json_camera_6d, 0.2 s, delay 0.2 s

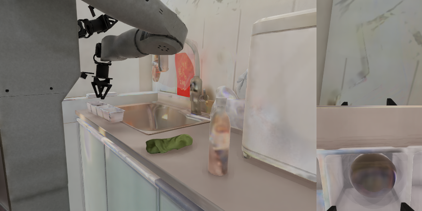R -273 -45 1041, -11 99 11, -56 -15 81, 48. L -225 -431 1129, 68 -42 60, 65 -3 -76, 30. Camera 1002, 0 -98 -18
{"right": {"position": [-0.273, -0.045, 1.041], "rotation": [-0.821, -0.027, -0.570, -0.560, -0.154, 0.814], "gripper": 0.048}, "left": {"position": [-0.225, -0.431, 1.129], "rotation": [-0.331, -0.909, -0.253, 0.651, -0.025, -0.759], "gripper": 0.030}}

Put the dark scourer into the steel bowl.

{"right": {"position": [-0.276, -0.034, 1.042], "rotation": [-0.817, -0.026, -0.575, -0.566, -0.153, 0.810], "gripper": 0.048}, "left": {"position": [-0.225, -0.431, 1.129], "rotation": [-0.330, -0.910, -0.253, 0.651, -0.025, -0.759], "gripper": 0.030}}
